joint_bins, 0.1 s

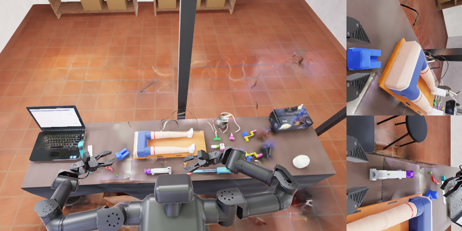R joints -57 -86 76 -138 -51 19 38, 295 -93 136, 0 76 -65, 100 0 0, 46. L joints -112 99 -144 -88 61 -20 -49, 395 404 87, 52 -70 -49, -80 -60 0, 54. Camera -82 -1 1339, 53 -2 -84, -4 -100 0

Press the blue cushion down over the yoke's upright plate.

128 128 128 128 128 128 128 112 139 120 128 134 135 117 131 131
